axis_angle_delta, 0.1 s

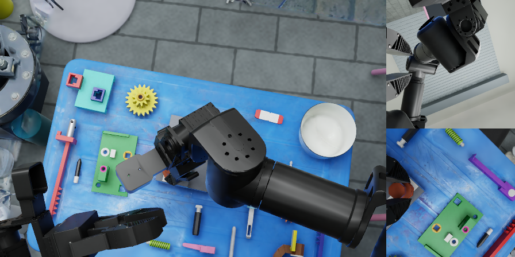R 302 51 78, -14 21 -97, 84 55 0, 23. L 192 53 334, 19 -95 25, -39 16 91, 26. Camera 172 0 1089, 21 0 -98, 1 -100 0

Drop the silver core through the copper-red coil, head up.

right position: -0.1 0.0 -0.8; rotation: -0.28 0.79 0.55 0.2; gripper: 0.0
left position: 0.0 0.0 0.0; rotation: 0.17 0.66 -0.73 0.1; gripper: 2.7
